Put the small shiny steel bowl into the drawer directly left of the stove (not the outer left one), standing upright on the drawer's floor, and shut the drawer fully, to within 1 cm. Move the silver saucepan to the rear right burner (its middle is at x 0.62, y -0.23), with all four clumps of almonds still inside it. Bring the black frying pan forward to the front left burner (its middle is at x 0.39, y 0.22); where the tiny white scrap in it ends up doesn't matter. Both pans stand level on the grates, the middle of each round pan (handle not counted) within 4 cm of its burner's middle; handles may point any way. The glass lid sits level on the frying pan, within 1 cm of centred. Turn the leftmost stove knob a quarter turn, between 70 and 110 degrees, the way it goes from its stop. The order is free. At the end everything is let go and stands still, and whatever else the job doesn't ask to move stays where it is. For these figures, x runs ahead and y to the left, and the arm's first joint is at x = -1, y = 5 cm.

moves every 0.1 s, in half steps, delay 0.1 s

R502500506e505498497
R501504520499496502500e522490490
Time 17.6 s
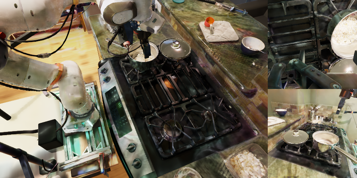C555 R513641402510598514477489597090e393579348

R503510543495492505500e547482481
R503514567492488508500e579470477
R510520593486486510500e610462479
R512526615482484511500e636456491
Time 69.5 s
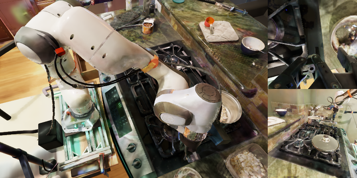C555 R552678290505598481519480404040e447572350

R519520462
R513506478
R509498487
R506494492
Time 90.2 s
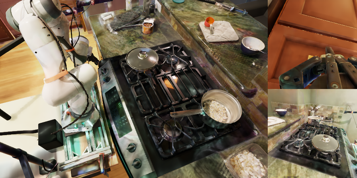C555 R435747482553582522446513583001e398596411

R506498515
R504498515
R502498514
R498498509
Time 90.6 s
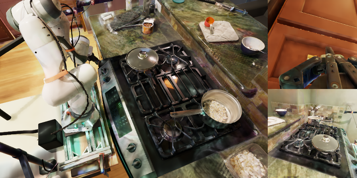C555 R436747483553582522445514582001e398596412

R500498506
R501498504
hold
hold
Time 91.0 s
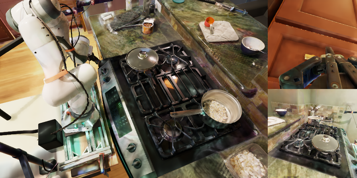C555 R435747484553582523444514582001e397596412

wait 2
R495496497
R486494493
R464490483500502500540
R445484471499500498540
R427478457499500498540
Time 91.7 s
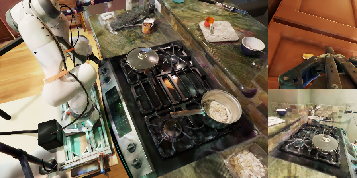C555 R434746485553581523444513582008e396596411

R413474446498500501540
R422480442497502503540
R438484440495502503540
R463490446495502503532
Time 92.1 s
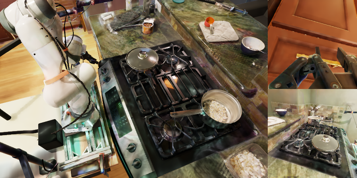C555 R425743484554580525443513581043e394594407

R477496452495502503523
R484500457495502503514
R485500459494502502506
R485502460
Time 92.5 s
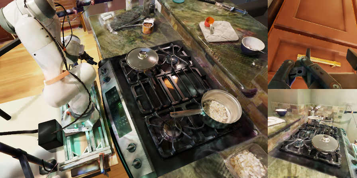C555 R423742483554580525443513582071e395592405

R483502461
R485500467
R490498478
R497498490
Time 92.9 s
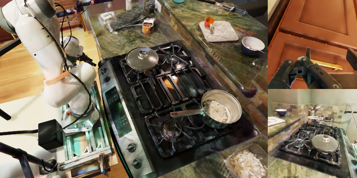C555 R421742478554581523444514581071e395591404

hold
R504502501
R503502503
R501504504
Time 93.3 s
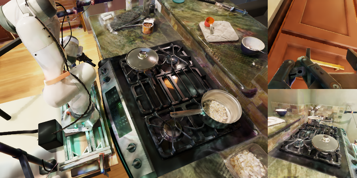C555 R421742477554581522444514582071e397590404

R499504502
R499502502
R499502504
R499502504
R499502504
R499502504
R499502504
R499502504
R499502504
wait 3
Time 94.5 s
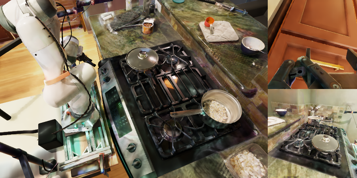C555 R421742478553581523444514582071e397590404

hold
hold
hold
hold
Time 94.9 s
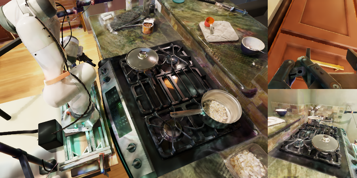C555 R421742478554581523444514582071e396591404

done
